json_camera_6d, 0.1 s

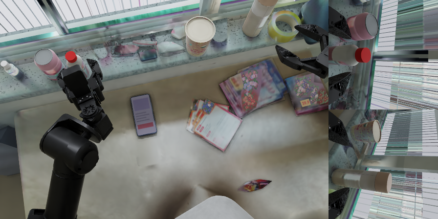R 354 -216 811, -67 -60 44, 71 -69 15, 84. L -268 -135 841, -40 -67 62, 90 -41 14, 67. Camera 1021, 0 -30 -95
{"right": {"position": [0.354, -0.216, 0.811], "rotation": [-0.207, -0.413, -0.887, 0.712, -0.685, 0.153], "gripper": 0.084}, "left": {"position": [-0.268, -0.135, 0.841], "rotation": [-0.159, -0.616, -0.772, 0.901, -0.410, 0.143], "gripper": 0.067}}

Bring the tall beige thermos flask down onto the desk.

{"right": {"position": [0.359, -0.232, 0.813], "rotation": [-0.154, -0.407, -0.900, 0.760, -0.631, 0.155], "gripper": 0.084}, "left": {"position": [-0.260, -0.123, 0.819], "rotation": [-0.159, -0.616, -0.772, 0.902, -0.409, 0.141], "gripper": 0.068}}
